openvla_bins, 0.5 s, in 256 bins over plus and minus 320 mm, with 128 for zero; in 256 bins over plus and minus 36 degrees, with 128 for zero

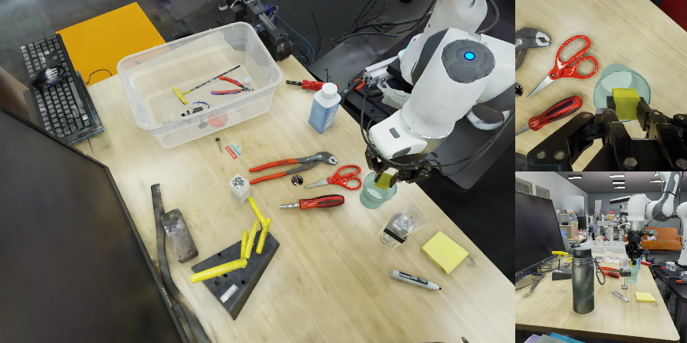R 289 16 748, 0 49 87, 91 36 -21, 29. Camera 786, -2 -47 -88

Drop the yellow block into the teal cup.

128 128 128 128 128 128 1
